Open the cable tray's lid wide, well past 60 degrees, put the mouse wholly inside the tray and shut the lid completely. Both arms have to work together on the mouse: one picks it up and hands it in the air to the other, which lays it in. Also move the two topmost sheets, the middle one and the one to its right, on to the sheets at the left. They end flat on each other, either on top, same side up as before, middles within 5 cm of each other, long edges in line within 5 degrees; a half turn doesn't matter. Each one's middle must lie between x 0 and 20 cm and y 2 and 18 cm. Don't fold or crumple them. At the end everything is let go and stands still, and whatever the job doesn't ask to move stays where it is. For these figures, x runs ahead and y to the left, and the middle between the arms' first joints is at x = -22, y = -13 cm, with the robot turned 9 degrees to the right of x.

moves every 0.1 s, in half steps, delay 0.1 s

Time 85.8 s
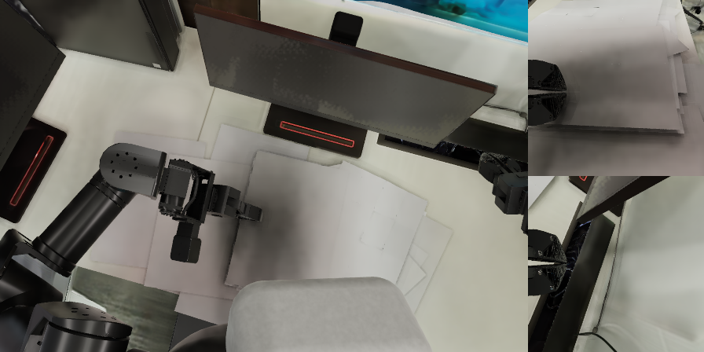C578 R603744315492577564600503509000e624679196 L495776287556582488420558518000e404703246

R408602438469514534500e468556502
R379612421463516540500e458566504
R352606411460514545500e450572504
R334592403456510546500e444572506
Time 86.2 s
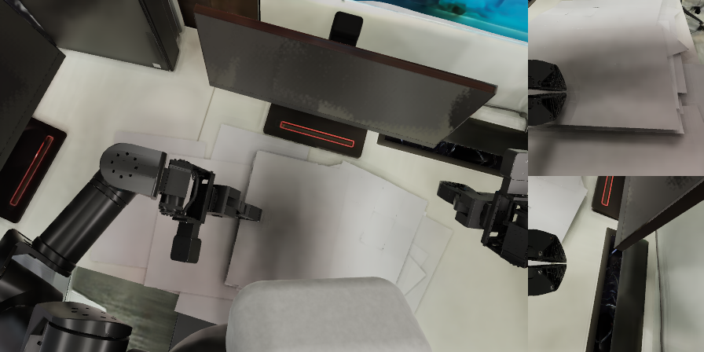C578 R580764300476586545595530494000e617690197 L495776287556582488420558518000e404703246

R327572401455504544500e440568507
R334546412461500541500e440560507
R353524423468498535500e446548505
R386510440476496529500e457536502
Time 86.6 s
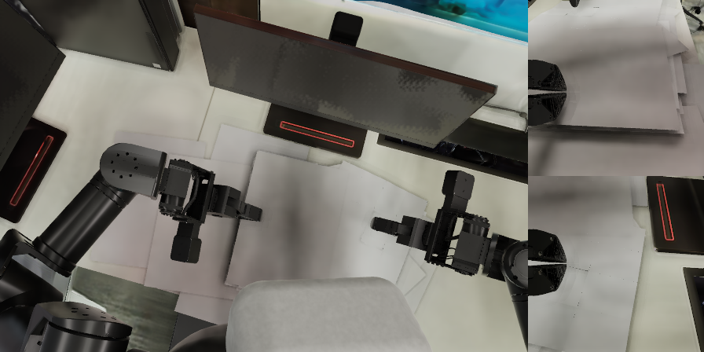C578 R547774282451585521583552481000e607701198 L495776287556582488420558518000e404703246

R431504464486498518500e474522502
R474504486493500506500e488508501
R493502498
hold
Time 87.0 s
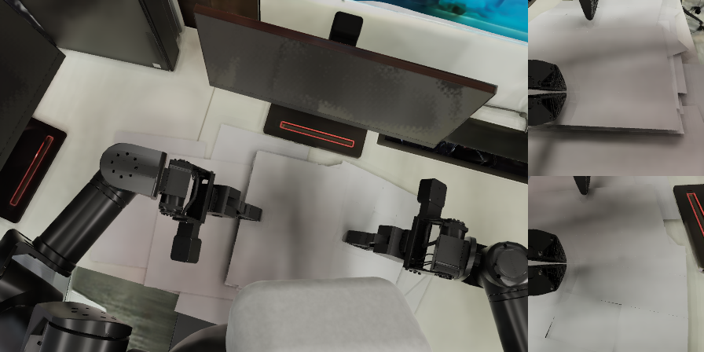C578 R539775277445582515579557478000e602704198 L495776287556582488420558518000e404703246

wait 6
R500504500
R500506500
R500508500
R500508498
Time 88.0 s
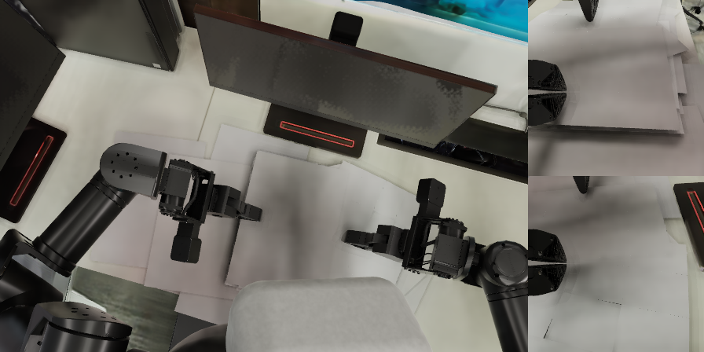C578 R539776278445582515579557478000e602705198 L495776287556582488420558518000e404703246

R500508498
R498508499
R498508499
R500508498
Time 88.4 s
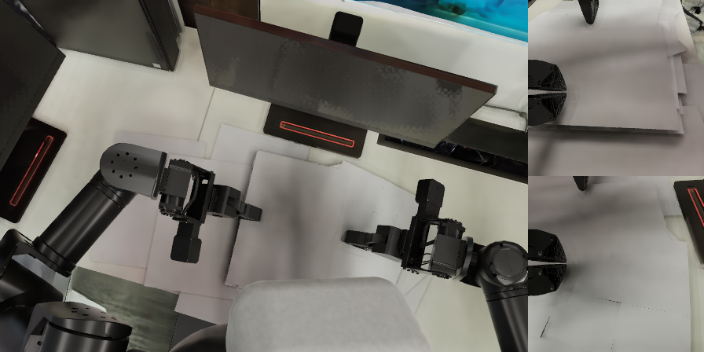C578 R538777278445582515579557478000e601705199 L495776287556582488420558518000e404703246

R500508498
R500508500
R500508498
R501510498
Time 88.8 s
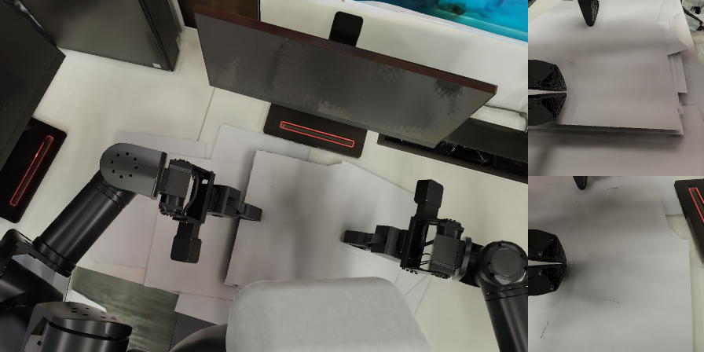C578 R538778278444582516579558478000e601705199 L495776287556582488420558518000e404703246

R500500500
R500500500500500500500
hold
hold
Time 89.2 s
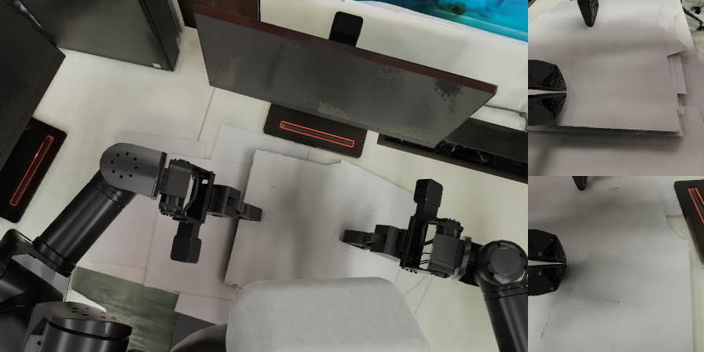C578 R538778278444581516579558479000e601705199 L495776287556582488420558518000e404703246

R501504498
R501508498
R502508500
R501506498
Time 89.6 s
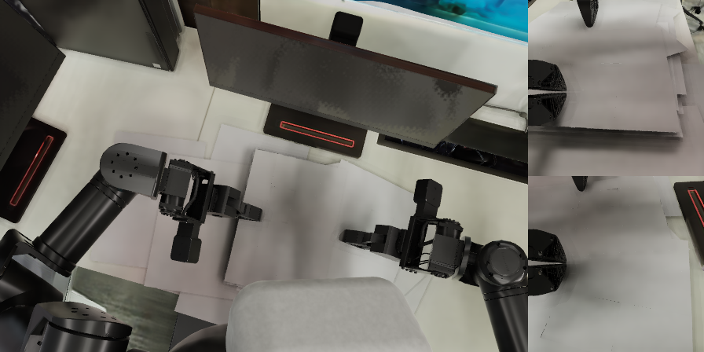C578 R538778278444581516578559479000e601705199 L495776287556582488420558518000e404703246

R503506497
R503506497
R503506497
R503506497
R503506497
R503506497
R503506497 L500502500
R503506497 L500504500
R503506497 L500506500
R503506497 L500506500
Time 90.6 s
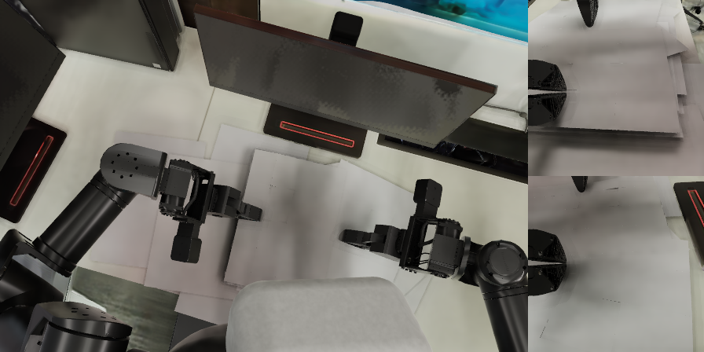C578 R537778278444581516578559479000e601705199 L495776287556582488420558517000e404703246

R503506497 L500506500
R503506497 L500506500
R503506497 L500506498
R503506497 L500506498
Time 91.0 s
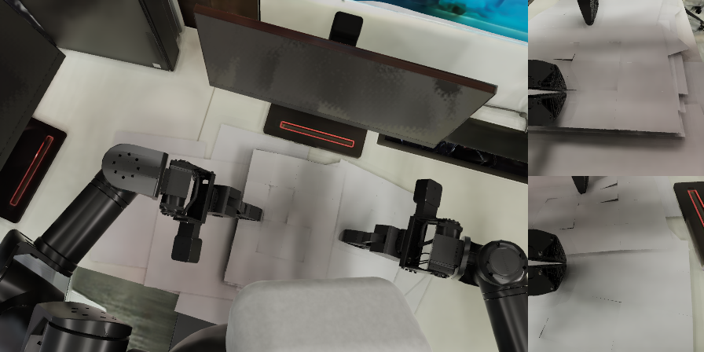C578 R537778278444581516578559479000e601705199 L495777287556582488420558517000e405704246

R503506497 L500508498
R503506497 L500508498
R503506497 L500500500
R503506497 L500500500
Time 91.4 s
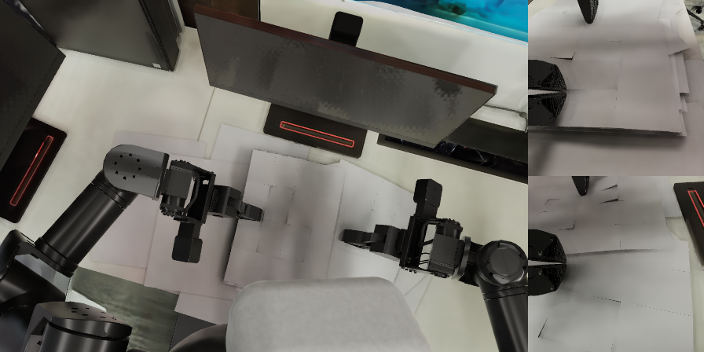C578 R537778278443581516578559479000e601705199 L495778287556582488420558517000e405704246

R503506497
R503506497
R503506497
R503506497
R503506497 L490502500
R503506497 L480500503
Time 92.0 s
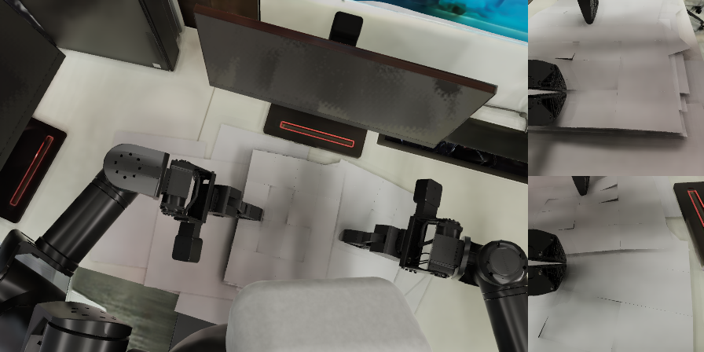C578 R537778278443581516578559479000e601705199 L495778287557581488421558518000e405704246

R503506497 L483500504
R503506497 L483500506
R503506497 L484500504
R503506497 L481500505
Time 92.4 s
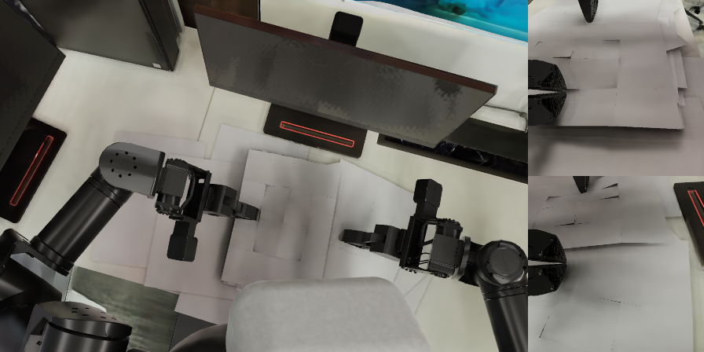C578 R537778278443581516578559479000e601705199 L492778288557581487421558518000e403703246

R503506497 L483500504
R503506497 L481500505
R503506497 L481500507
R503506497 L487502505
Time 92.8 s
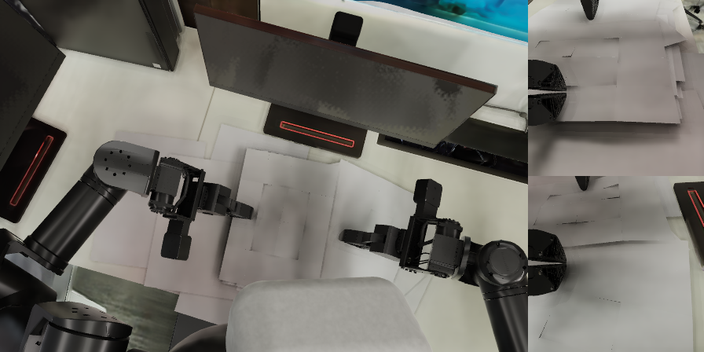C578 R537778278443581516578559479000e601705199 L489778288557581487421558518000e402702246

R503506497 L493500504
R503506497 L494500501
R503506497 L496498501
R503506497
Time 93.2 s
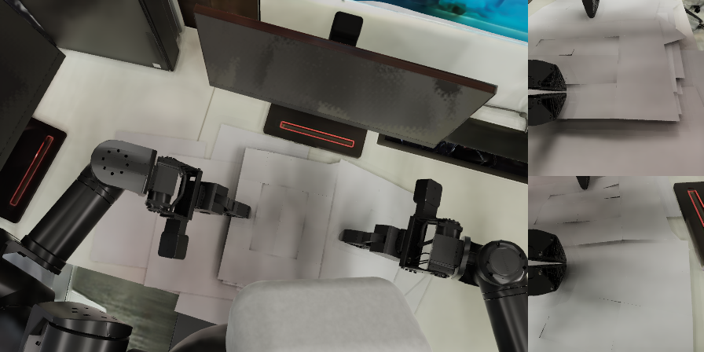C578 R537778278443581516578559479000e601705199 L488778289557582487420558517000e401701246

R503506497 L500500500
R503506497
R503506497
R503506497
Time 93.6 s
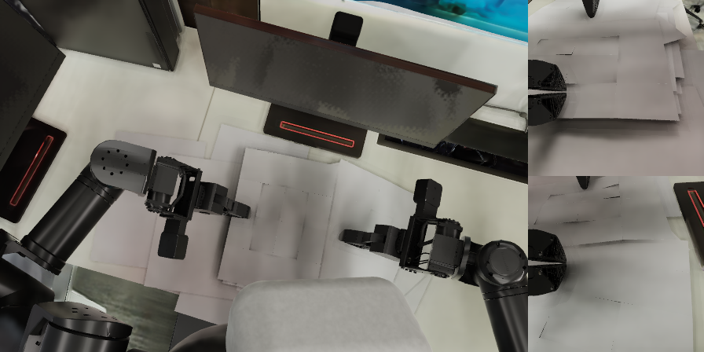C578 R537778278443581516578559479000e601705199 L488778289556582488420558517000e401701246

R503506497
R503506497
R503506497
R503506497
R503506497
R503506497
R503506497
R503506497
R503506497 L494500501
R503506497 L488500503
R503506497 L488500503
R503506497 L488500503
R503506497 L486500501
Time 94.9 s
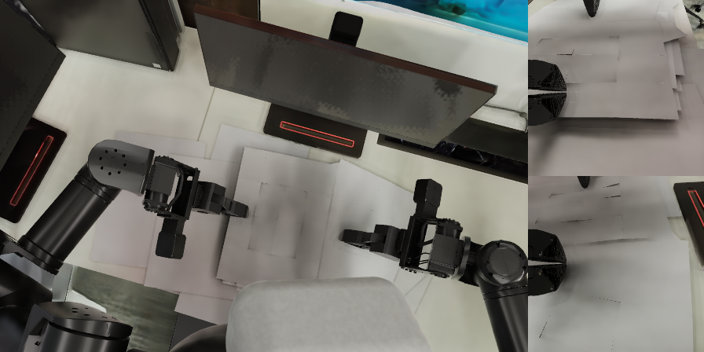C578 R537778278443581516578559479000e601705199 L487778289557582488420558518000e401701246

R503506497 L488502501
R503506497 L492502500
R503506497
R503506497
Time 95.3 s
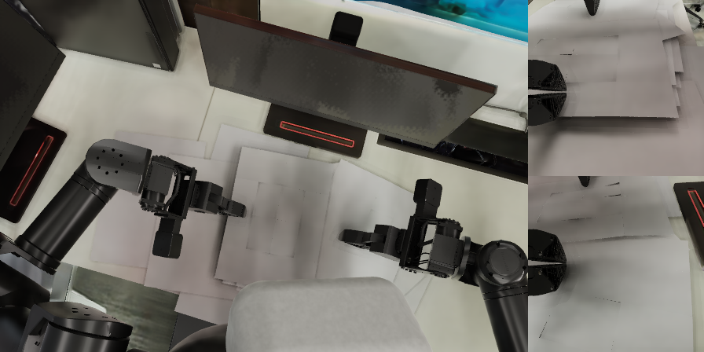C578 R537778278443581516578559479000e601705199 L486778289556582488420558518000e400700246

R503506497
R503506497 L500500500
R503506497
R503506497
R503506497
R503506497
R503506497
R503506497
R503506497
R503506497
R503506497
R503506497
R503506497
R503506497
R503506497
R503506497
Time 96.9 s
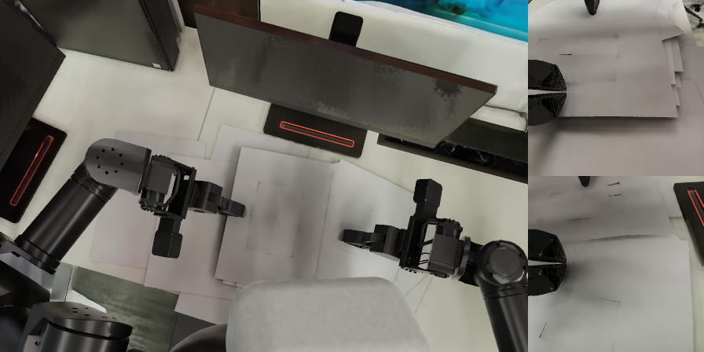C578 R537778278443581516578559479000e601705199 L486778289556582488420558517000e400700246

R503506497
R503506497
R503492497 L500488500
R503480497 L500476500
R490482502 L494480501501500496514
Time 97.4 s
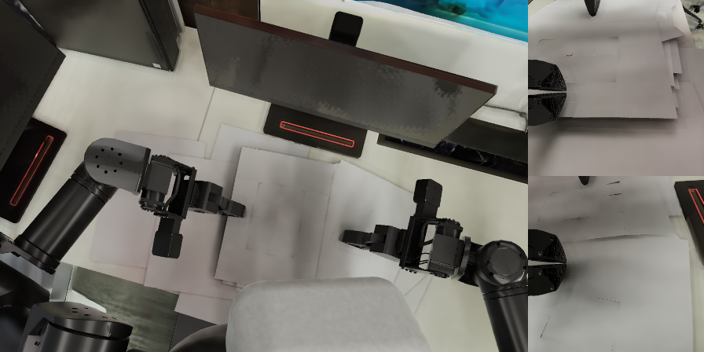C578 R538777277444582515579558478000e601706199 L486776289556582487420558517000e400700246

R480492509 L489490505500500494508
R469496508 L486498503498500492507
R467494508 L487498505498498492500
R468494510 L485498508500498492500
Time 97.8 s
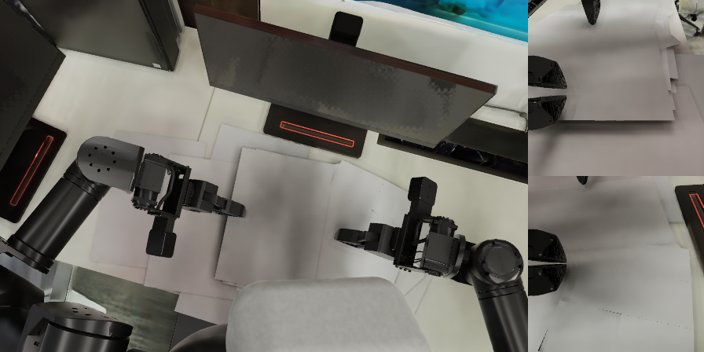C578 R533776279445582515579557478000e599707200 L485774289561578486424563517007e398699246

R468494510 L485498506500498492500
R467494508 L484498504498498492500
R475496506 L488498503
R475496508 L489498505499500494507e487484507
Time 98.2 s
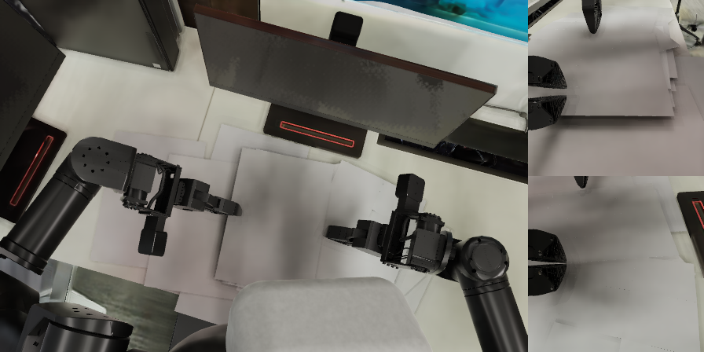C578 R528776280444582515579558478000e596709201 L483774290565575486427567516007e397697245

R473496509500500498500 L489496505498500492507e485482508
R468496510 L483500504499500494506
R465494509 L486498503500498492500
R468494510 L486498503498498492500
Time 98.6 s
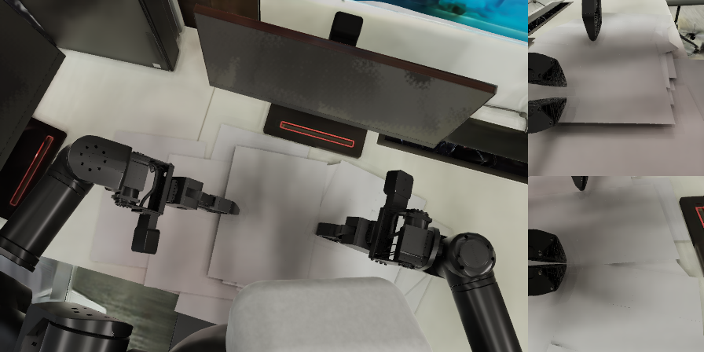C578 R522775282445582515579557478000e593710203 L481773290570570485432572515012e395695246

R469496508 L486500503498498492500
R469496510 L487498505498500492500
R477498506 L489498505
R477500508 L489498507501500496507e489486507
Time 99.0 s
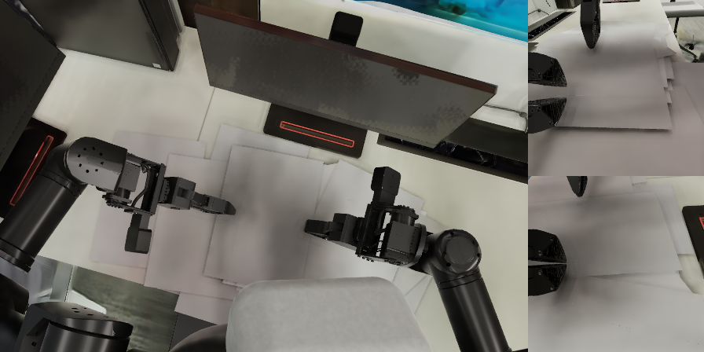C578 R517775283445582515579557478000e589712205 L479773290573566485435575513013e394694246

R475504508 L490498502500500492507e489486505
R473504509 L486502501499500494506
R477504508 L490502502499498494500
R479504507 L493500504499498494500
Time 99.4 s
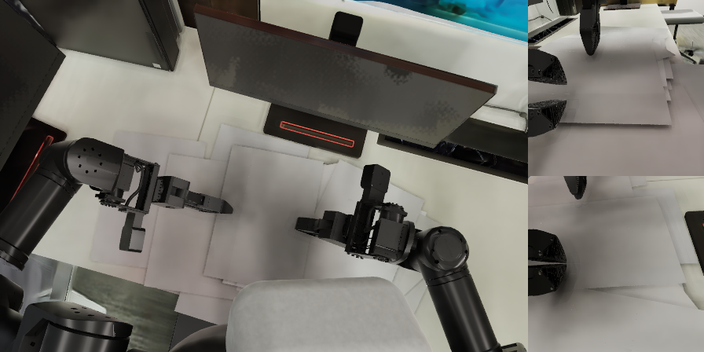C578 R512776284445582515579557478000e586713206 L478772291577562484440579513018e393693247

R479502505 L490502502
R481502505 L492502502499500496500
R483502506 L493500504
R487502505 L492500502499500496500
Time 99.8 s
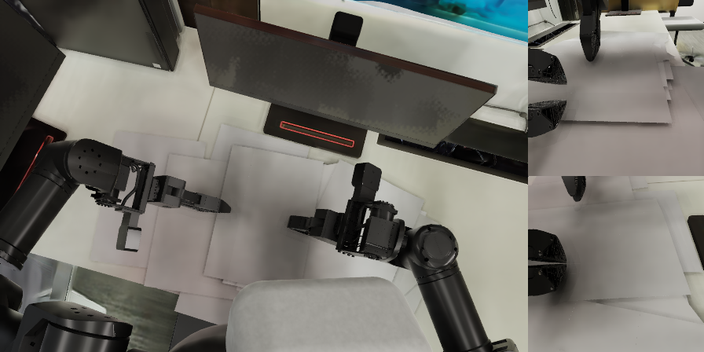C578 R508777285445582515579557478000e584714208 L476773291579559484442581512019e393693247

R487502505 L494498501
R489502505 L495500503500500498500
R489500505 L497500503
R495500503 L495504503
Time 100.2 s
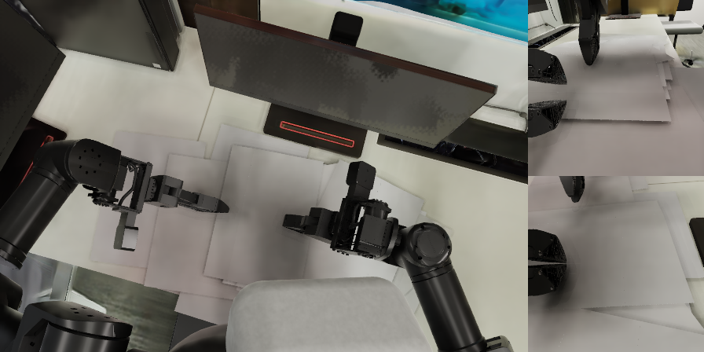C578 R506777286445582515579557478000e582714208 L476773291580558484443582511019e393692248

L494506501
L495508503
L497508503
Re512496505 L497508503
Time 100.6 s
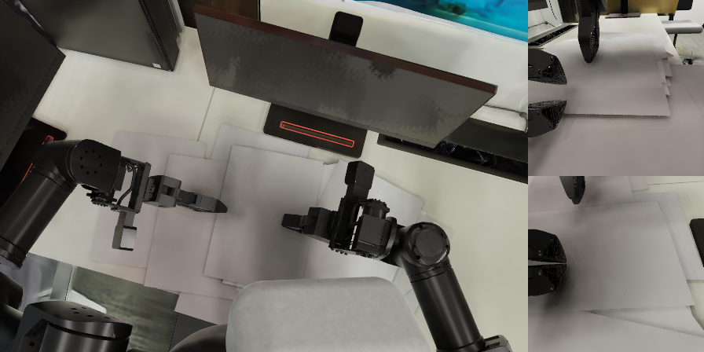C578 R506777286445582515579557478000e582714209 L475774291580558484443582511019e393693248

Re512496505 L497508503
L497508503
L499508502
L496508501
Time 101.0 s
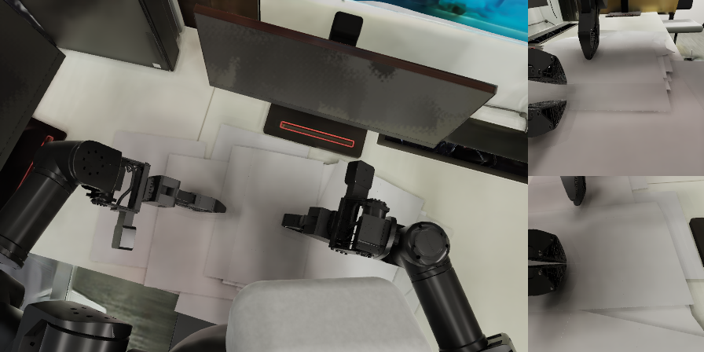C578 R506777286445582515579557478000e583714209 L474776291580558484443582511019e393693249

L496506501
hold
hold
hold
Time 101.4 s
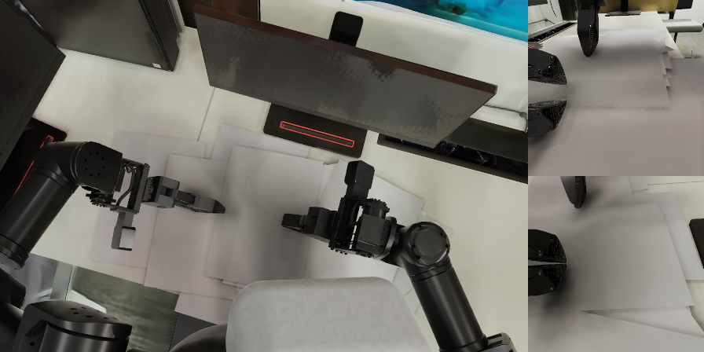C578 R506777286445582515579557478000e583714209 L473777291580558484443582511019e393693249

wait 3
R500494500 L500488502
R500488500 L500476502
R500484500 L500468500
R502490501 L498478499
